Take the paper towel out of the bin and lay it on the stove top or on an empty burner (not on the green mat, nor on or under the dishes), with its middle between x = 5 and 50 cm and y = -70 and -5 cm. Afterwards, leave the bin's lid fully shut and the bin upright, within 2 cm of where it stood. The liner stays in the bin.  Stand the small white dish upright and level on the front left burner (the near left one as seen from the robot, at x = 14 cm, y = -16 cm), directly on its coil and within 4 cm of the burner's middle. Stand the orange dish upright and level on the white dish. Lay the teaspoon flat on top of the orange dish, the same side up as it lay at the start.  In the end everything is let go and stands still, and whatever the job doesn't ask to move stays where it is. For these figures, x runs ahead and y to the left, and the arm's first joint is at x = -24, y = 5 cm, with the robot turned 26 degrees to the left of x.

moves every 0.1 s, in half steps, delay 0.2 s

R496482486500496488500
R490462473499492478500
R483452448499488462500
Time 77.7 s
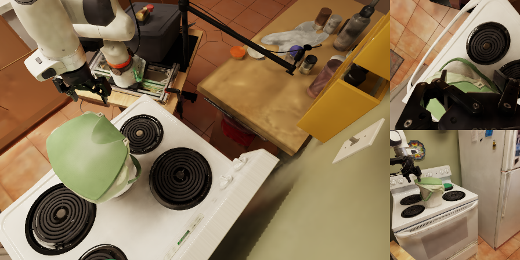C563 R414645349493600497600507499088e409572471

R476450427500484454500
R483464440503486461500
R482482430505486463500
R487492423505484461500
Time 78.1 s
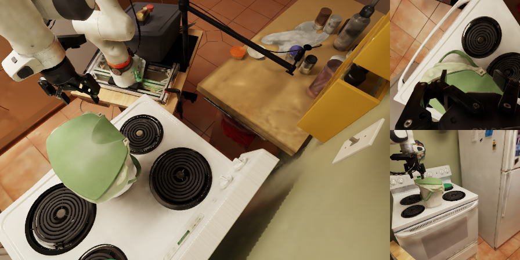C563 R409639342511599494599489503088e406571466

R490494429503484465500
R483494422503484463500
R480492416502484459500
R483488424501484464500
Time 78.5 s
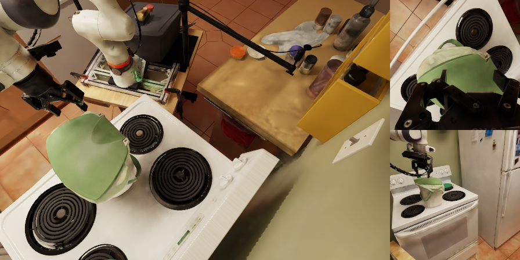C563 R406639334526596495596474508088e402569457

R478490416501484464500
R477490410501482462500
R481488420501484465500
R474490413501484464500
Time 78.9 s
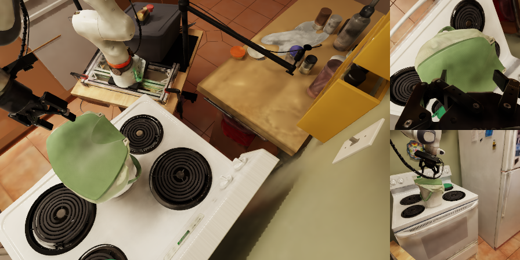C563 R402639322546589497588455514088e398570441

R469490409500482460500
R472490417499484464500
R467496412499484462500
R467502406498482458500
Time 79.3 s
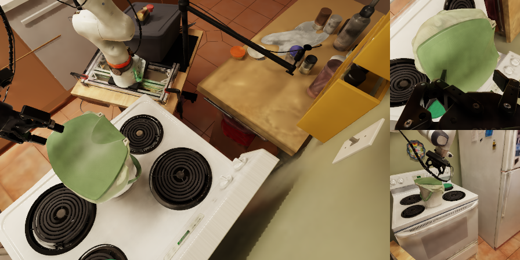C563 R399639313559580500579441518088e395573427

R473500425497484466500
R473514425497482462500
R478524428496482458500
R484516444498484468500
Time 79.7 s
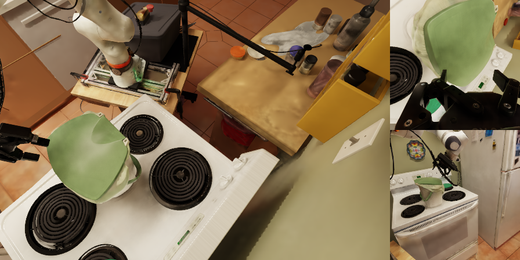C563 R395640303573568504566428522088e389581410

R487526451498484468500
R494528458496486468500
R499526464496486468500
R496520470496488474500
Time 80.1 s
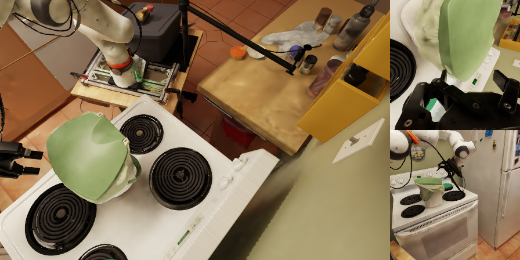C563 R393645296583554508551418525088e382591398

R497516478495490478500
R498510482496492482500
R500506488496492484500
R501502490496492486500
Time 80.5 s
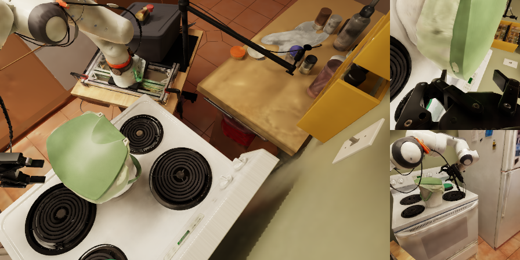C563 R393651292589543512539412528088e378600391

R501502492496492486500
R501504492496494486500
R499506492496494484500
R499502494496496486500
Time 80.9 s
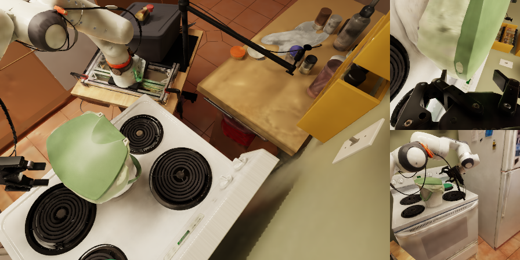C563 R394654291591539514534411528088e376604388

R497496494497496490500
R497490496495496493500
R497486496495496495500
R498484498495498495500
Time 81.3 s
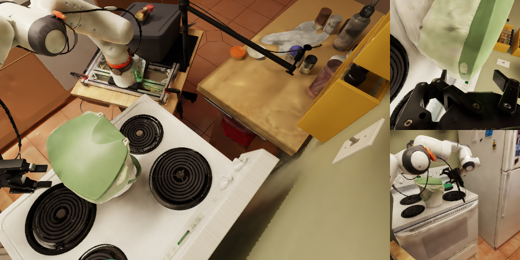C563 R394656290592536514531409529088e375606387

R498486498497498494500
R498490498
R498494498
hold
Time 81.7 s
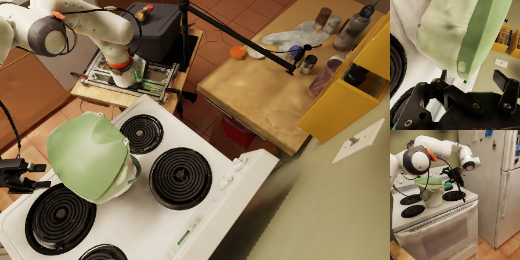C563 R394654290593535515529409530088e374607387

hold
hold
hold
hold
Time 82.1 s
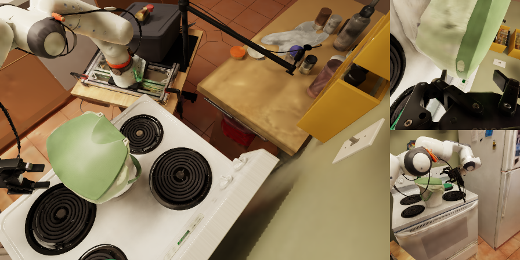C563 R394654290593534515528409531088e374608386

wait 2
R519504505
R536508511
R553514515
R565518519
R568518521
R566514523499504504500
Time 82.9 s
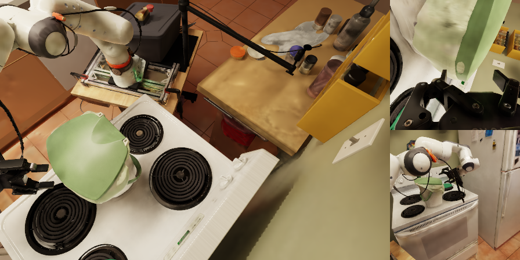C563 R398655290593532517526409531088e375607386

R548500524499506504500
R528486524497506505500
R509462519497506505500
R497444510497506505500
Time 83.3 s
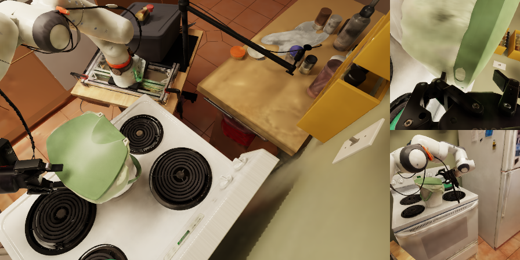C563 R405656291593532517526408530088e378603387

R495424507497504506500
R495410507499504508500
R504392514496498517500
R511380523491492523500
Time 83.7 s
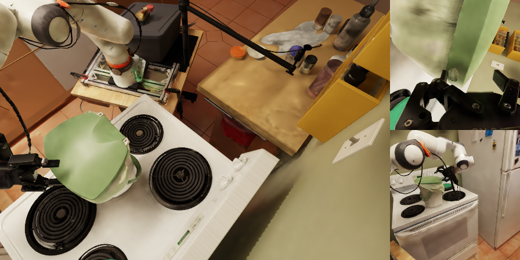C563 R405647292593535515528410533088e380599391

R525376537487486534500
R535380550484482543500
R549390562483482549500
R558396569481482553500
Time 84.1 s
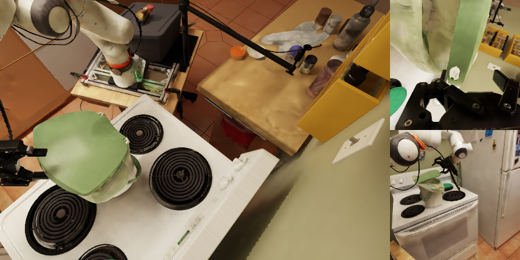C563 R407629294588545517535416542088e383593395

R564408580481484553500
R566418586481486553500
R562438582483490549500
R557454579484494545500
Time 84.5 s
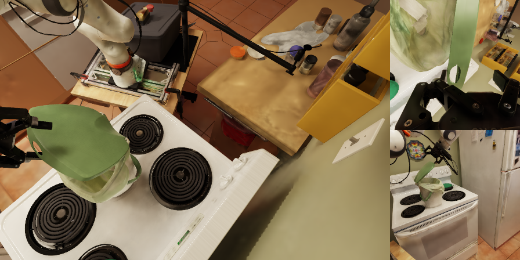C563 R417612304572566520547432556088e390584404

R548470572487498538500
R546482572487498536500
R547490574487500536500
R547494574487500536500
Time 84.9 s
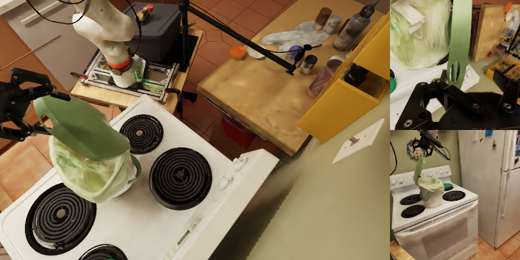C563 R426603314557580518555446563088e397577415

R552500580485500538500
R549504578485500536500
R542510571487500534500
R531512560488502528500
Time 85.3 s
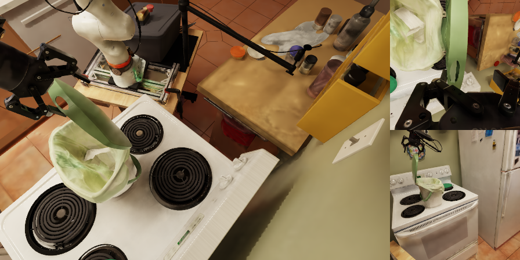C563 R435600324543589515561459568088e401573426

R519516548489504526500
R511520537491504521500
R508520531491504519500
R506520525490504518500
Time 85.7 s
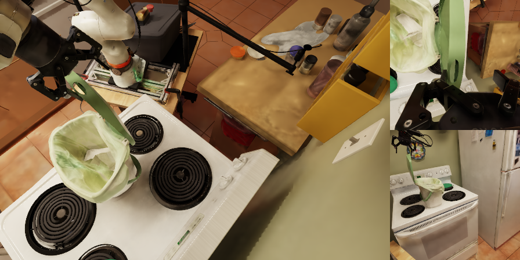C563 R441599331533593513563468571088e404571434

R503518522492504515500
R503516520492504513500
R502514518492504513500
R502514518492504513500
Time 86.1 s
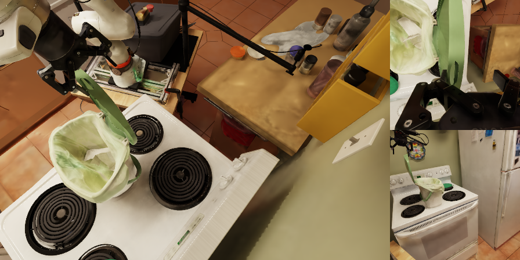C563 R444600335528595512564472571088e404570439

R500514516492504513500
R497512510491504511500
R493512507493506509500
R490510503493506509500
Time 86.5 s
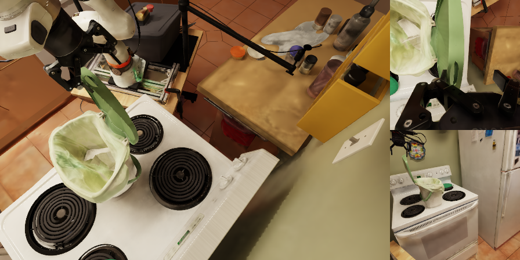C563 R445601337525596511565475572088e405570441

R490512501493504507500
R492510501493504507500
R495508505495504505500
R497506505
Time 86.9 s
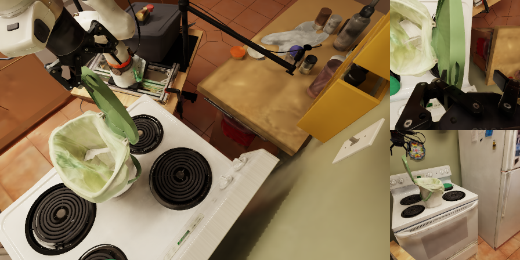C563 R445601337523597509566477572088e405569442

R497502505
hold
hold
R499500496
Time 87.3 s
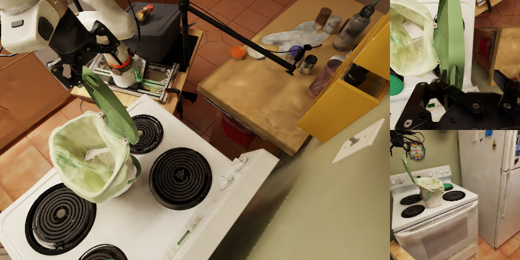C563 R444602338522597507567480571088e405569445

R499500496
R501500496
R501500496
R503500495
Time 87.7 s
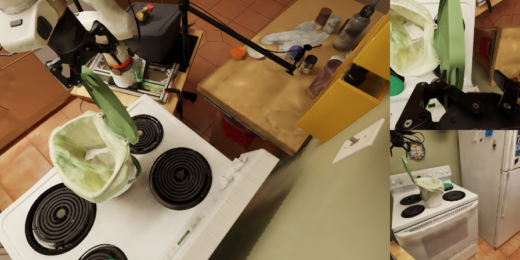C563 R444602338522597507568480571088e405569445

R503500495
R501500496
R501498496
R502498498
R502496498
R502496498
R502496498
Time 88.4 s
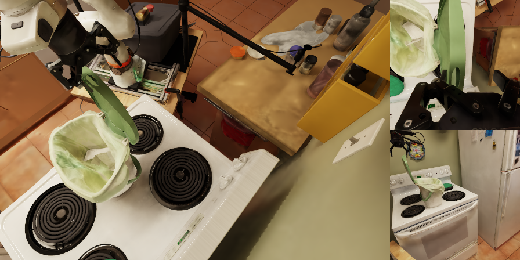C563 R444602338522597507567480571088e405569445

R502496498
hold
hold
hold
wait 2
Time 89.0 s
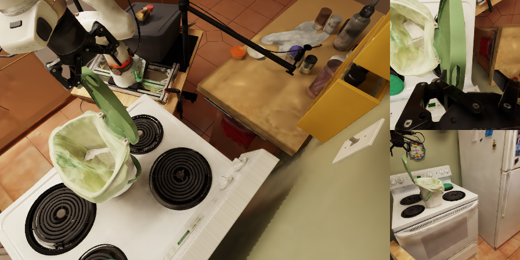C563 R444602337522597507567480571088e405569444

hold
R498466502
R496430499502500502500
R475430479506510503500
R453446454512518502500
R436470432517526504500
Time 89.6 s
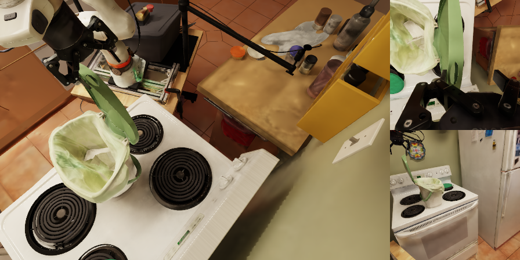C563 R444596338522597507567480571088e405570441

R445488439515520504500
R442502433515522506500
R440506434515524508500
R434506432517528508500
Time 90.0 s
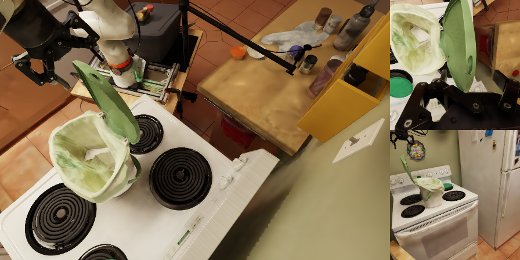C563 R437593329523597511574476562088e404572429

R446502447513522506500
R448518449515526504493
R449534451517530506493
R447542453517532506494
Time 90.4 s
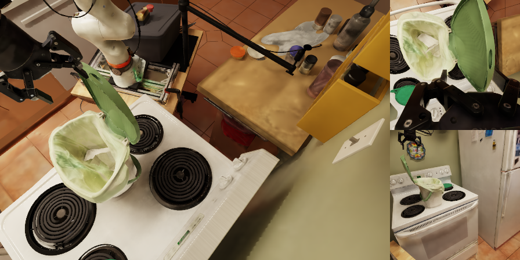C563 R429595321522596515582473551087e403576417

R452560460517532508494
R457572468517532508493
R464582475517532508495
R473562484513524504500
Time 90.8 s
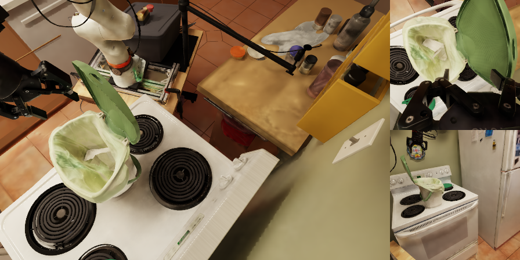C563 R423604314523595521589471536074e402580409

R474568487511524505492
R474574489511526505492
R472586490513530506493
R477572495511524505500
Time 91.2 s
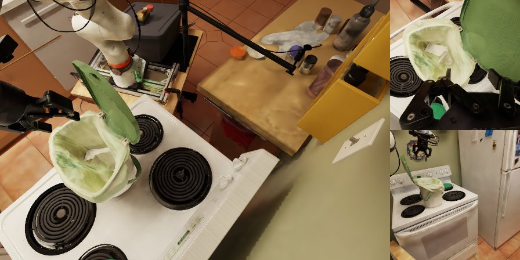C563 R420614311523594525593471523066e401582406

R477576495511524505492
R477580495513526504492
R475588493513530504494
R477572495511526505500
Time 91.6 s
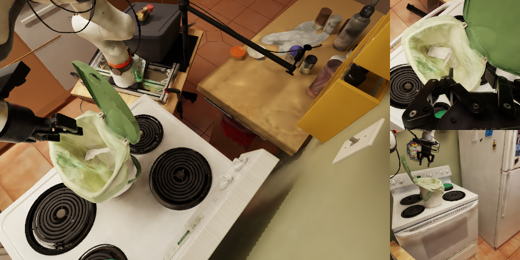C563 R418626309524593528595472511058e400583405

R477576495510526503492
R479574495510526503492
R479576495512526502491
R481570495510526503500
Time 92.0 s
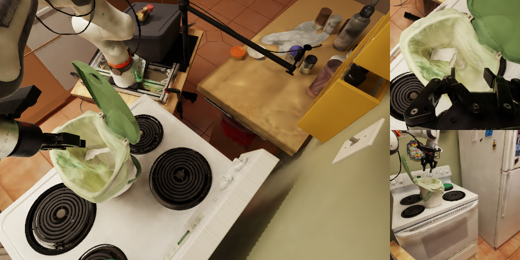C563 R415637307525592531597474498051e399584403

R485560494510524501494
R487548496508520499494
R492538499506518499495
R494528499504516497500
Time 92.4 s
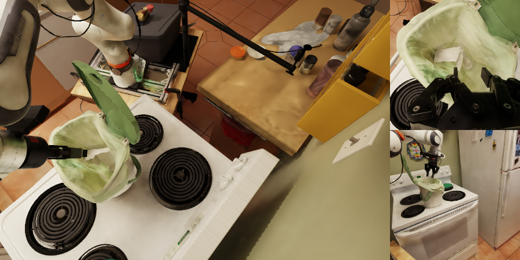C563 R413648305526590534597477488044e399586400

R496522501504514497500
R496520501501512496500
R496518501501512496500
R494520501501512496500
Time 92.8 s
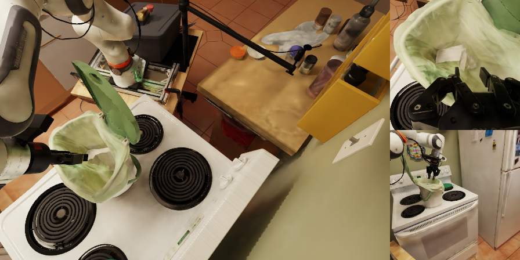C563 R412651304526590535596478484045e399587399

R494518503504512497500
R496512503501510496500
R499508504501510496500
R501502504499508496500
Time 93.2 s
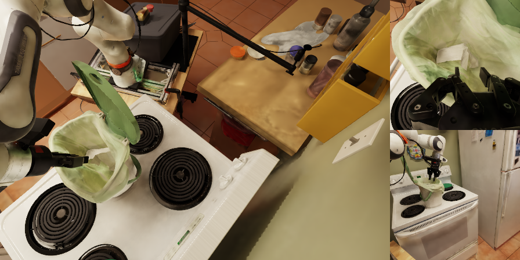C563 R412654304527589536596479481045e398588398

R499500504499508496500
R499500504499506496500
R499500506499506496500
R499500506499506496500
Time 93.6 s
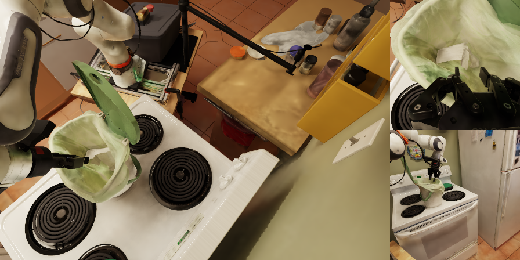C563 R412655304527589536596479480045e398588398

R499498506
R501496508
R503494508
R503494506
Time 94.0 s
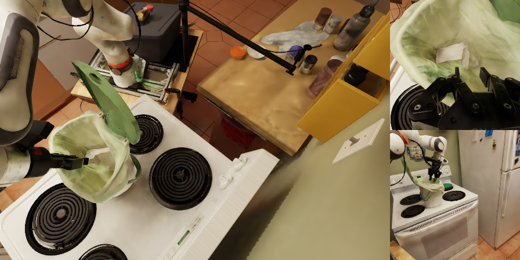C563 R411655303530589535595477477045e398588398

R503498504
hold
hold
hold
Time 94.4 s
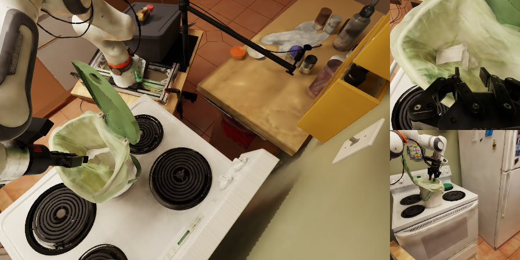C563 R411654305530589534594477477045e398586400

hold
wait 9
R507522505
R516546512
R523564521
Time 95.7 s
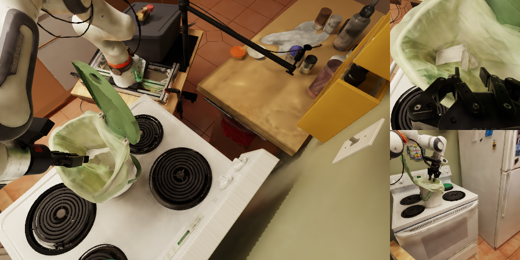C563 R412655305530589534594477477045e398586400

R525570531
R523562533
R517546534
R515532532
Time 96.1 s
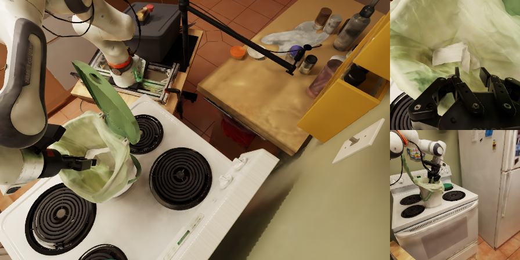C563 R415665305531589535594477476045e398586400

R512522531
R510516529
R510514527
R509512523
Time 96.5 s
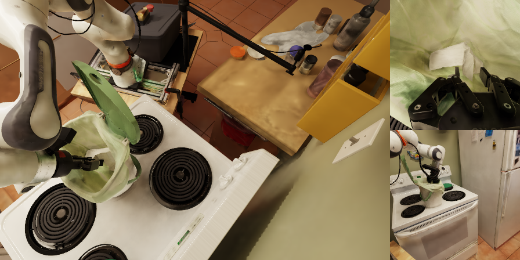C563 R416670307531589535594477476045e399585401

R509512523
R509512521
R507510521
R505504520498498500460
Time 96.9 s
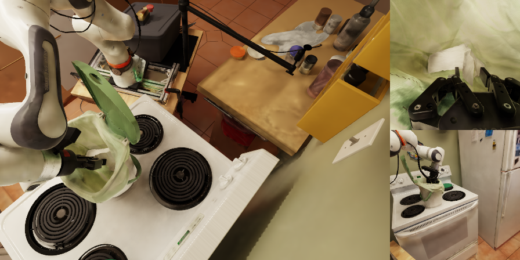C563 R418673309530589535594477476045e399585402

R504500518498498500460
R504498516500498500460
R504496516500496500467
R504496514498498500476
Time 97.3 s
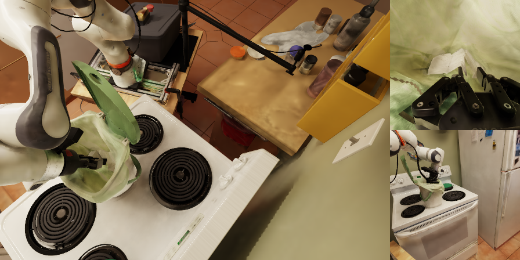C563 R418674309530589535594477476024e399584403

R502496512498498500485
R499496510498498500494
R497498508
R497500506
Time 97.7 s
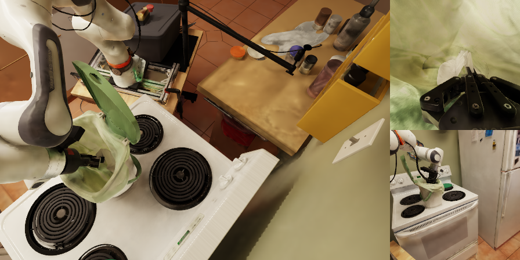C563 R419674310530589534595478476003e400583404

hold
hold
hold
hold
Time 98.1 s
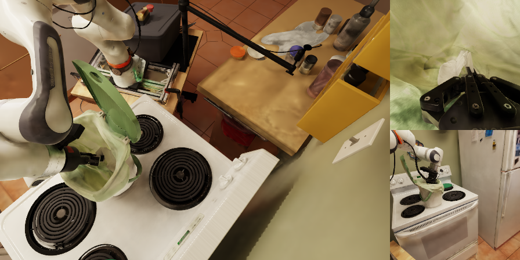C563 R418674311529589534595478477003e400583405

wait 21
R499464496
R499430494498500500497
R497386494492500503497
R493356495487500506497
